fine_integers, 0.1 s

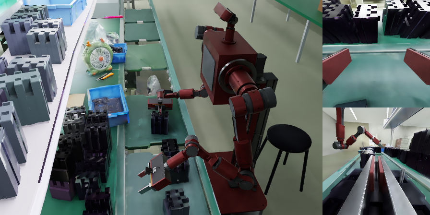R 330 -126 143, 11 99 7, 99 -11 1, 5. L 469 420 144, 78 -1 -63, -2 -100 -1, 91. Camera 473 1313 1171, -9 -82 -56, -99 10 0
32988,-12617,14303,-12298,-11078,-13329,458,46884,41963,14368,-28336,361,-13466,9139

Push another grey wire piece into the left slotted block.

32988,-12617,14303,-12298,-11078,-13329,0,46819,41845,14225,-28333,366,-13451,9139
